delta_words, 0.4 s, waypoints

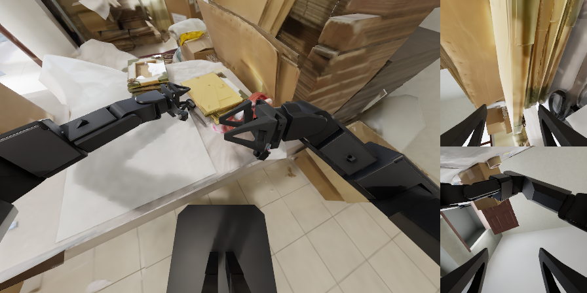R 17 195 159, -99 0 -16, 15 -34 -93, 59. L -130 331 430, 64 26 72, -23 96 -14, 60. Base. Camera 438, 1 86 50, 100 -2 0

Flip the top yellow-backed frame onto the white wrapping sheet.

R right 0 tipaway 0 open 1 L right 23 down 4 away 12 open 1
